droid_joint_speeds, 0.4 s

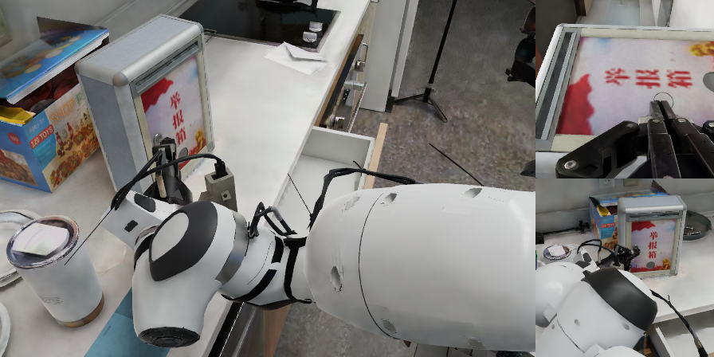R joints 63 59 -48 -90 -72 126 46, 769 145 333, 70 -71 2, 0 -3 -100, 6. Camera 290 518 808, 43 -59 -68, -81 -59 0

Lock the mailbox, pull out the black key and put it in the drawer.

[0.01, -0.06, -0.01, -0.10, 0.01, 0.03, 0.06, 1.00]
